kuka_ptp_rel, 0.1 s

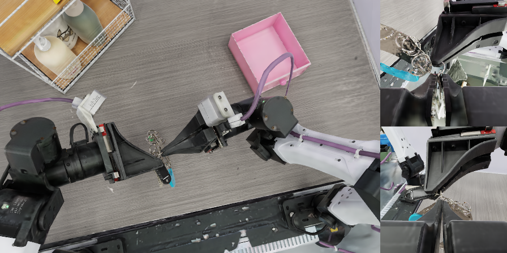R joints 36 96 36 81 -64 20, 203 37 231, -19 97 16, 98 20 -2, 3. L joints -21 64 46 -20 54 -52, 188 67 239, 13 -92 -37, -4 -38 93, 7. Camera 141 5 764, 18 -4 -98, -22 -98 0

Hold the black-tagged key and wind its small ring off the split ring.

R: PTP_REL {A1 0.23, A2 -3.12, A3 1.82, A4 -11.76, A5 -0.05, A6 -6.05}
R: GRIP(0.0)
L: GRIP(0.0)
